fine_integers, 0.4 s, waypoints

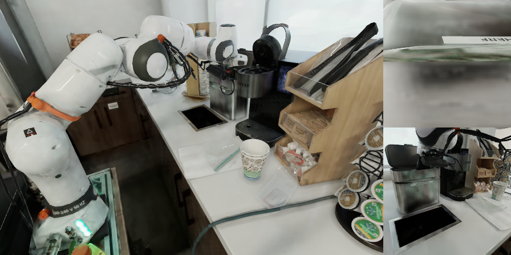R 773 311 118, 17 17 -97, -11 98 15, 34. Camera 199 -516 487, 32 80 -50, 91 -41 -9
77302,31059,11760,-1423,29535,2389,3369

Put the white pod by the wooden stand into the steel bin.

78227,31516,10115,-1358,29296,2457,1
